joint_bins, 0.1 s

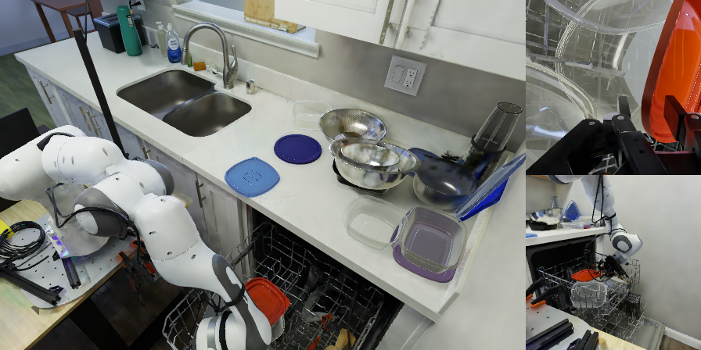R joints 8 69 -13 -82 66 114 -61, 587 120 -258, -18 69 -70, -18 68 71, 35. Camera 838 -208 776, -42 61 -67, 83 56 0

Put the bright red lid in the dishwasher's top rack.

128 128 128 128 128 128 128 100
